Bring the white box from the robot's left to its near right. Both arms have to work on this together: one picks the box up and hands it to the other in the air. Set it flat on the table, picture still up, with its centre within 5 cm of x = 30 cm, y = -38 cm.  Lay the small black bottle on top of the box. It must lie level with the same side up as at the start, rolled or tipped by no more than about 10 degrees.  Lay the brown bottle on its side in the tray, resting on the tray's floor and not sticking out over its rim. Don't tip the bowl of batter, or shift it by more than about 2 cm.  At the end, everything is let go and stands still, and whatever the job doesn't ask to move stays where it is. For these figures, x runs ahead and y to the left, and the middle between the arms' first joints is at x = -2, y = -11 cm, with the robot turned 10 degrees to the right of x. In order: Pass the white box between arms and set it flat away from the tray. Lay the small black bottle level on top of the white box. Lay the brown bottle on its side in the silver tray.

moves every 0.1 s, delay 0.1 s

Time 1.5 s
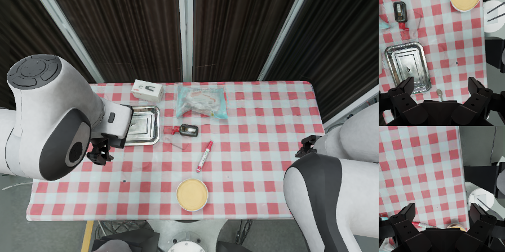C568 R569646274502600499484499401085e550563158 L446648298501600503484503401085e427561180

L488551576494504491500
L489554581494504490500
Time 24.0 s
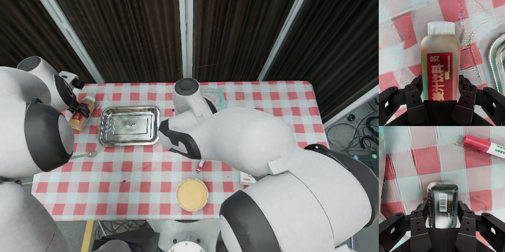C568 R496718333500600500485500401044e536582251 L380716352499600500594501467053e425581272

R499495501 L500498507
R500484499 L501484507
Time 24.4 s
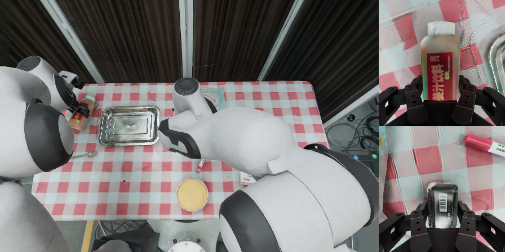C568 R496717334500600500485500401044e536582251 L380716353499600500594501467053e425580272

R531447474 L533449495500522499490
R551443458 L553452486499534500490
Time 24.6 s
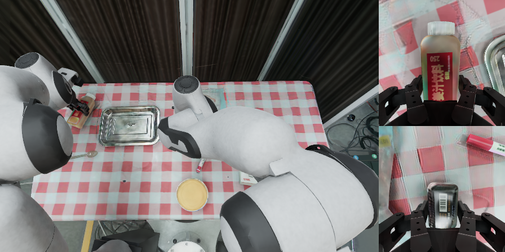C568 R497714335500600501485501401044e536580250 L382712354500600501592501462053e425579270

R566444443 L567459477499542500490
R576450433498500501490 L576473471498546500490
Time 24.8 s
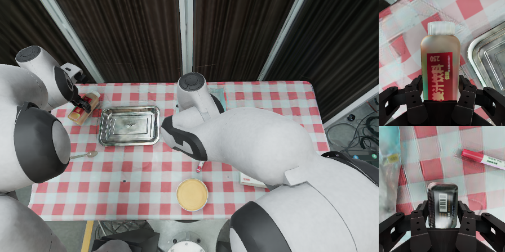C568 R503708333501600502484502401044e539575245 L389706354500600501585501447053e427574266

R579457427 L579484469498548500490
R578465425 L576496469499549501490
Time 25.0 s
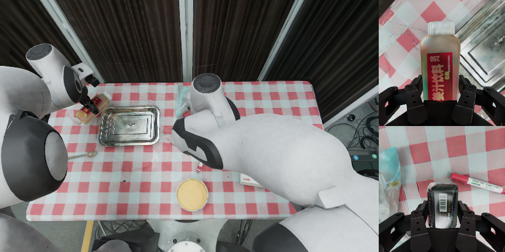C568 R513702326501600501483501401044e544568238 L401702351501600500570500429053e430570261

R575470426 L572503472500549501490
R573476427 L564512475501546501490
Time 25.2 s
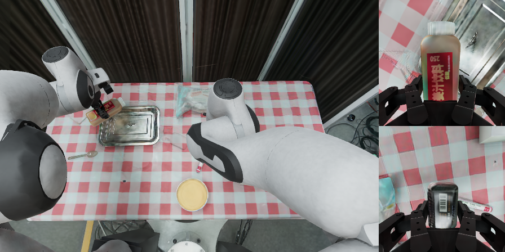C568 R525698318502600500483500401044e548563229 L414702347501600499550499413053e432568257

R571480429 L558518478501543502490
R571486429500500502490 L539519484501532502490
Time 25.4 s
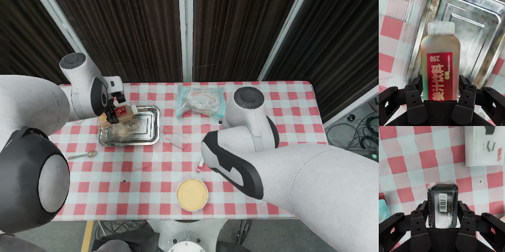C568 R537696309502600499483500401044e552559221 L424705344501600499529499404053e434567256

R570491430 L524518489501522502490
R561500436 L508515496500512502490
